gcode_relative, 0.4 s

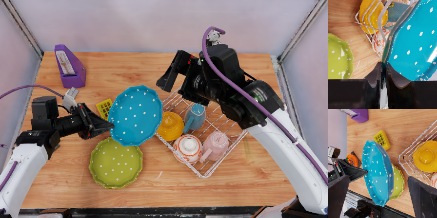R 341 -27 356, 67 47 -58, 5 -80 -59, 91. L 299 175 189, 51 -73 -46, 12 -47 87, 6. Camera -14 13 891, 47 -2 -88, 0 -100 2

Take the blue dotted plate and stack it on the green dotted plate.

T1 G91 G1 X11.1 Y-19.6 Z-28.6 A-4.5 B3.2 C-2.5 S91.4
T2 G91 G1 X-8.5 Y15.0 Z-17.8 A4.1 B0.1 C-2.4 S0.0
